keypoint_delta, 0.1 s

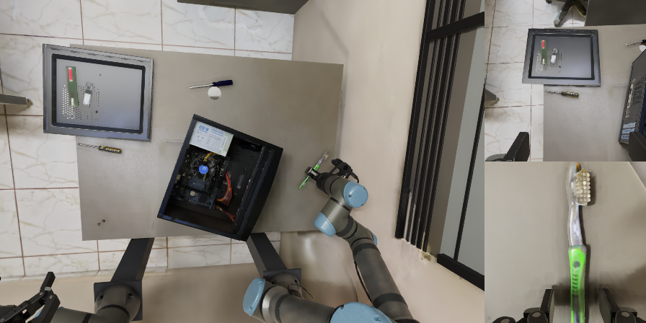R 488 1042 -249, 0 100 0, 79 0 -61, 45. L -320 530 -296, 4 88 47, 100 -1 -7, 88. Camera 1058, 18 97 -17, 98 -18 0

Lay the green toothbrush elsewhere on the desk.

R500500500532500476469500525
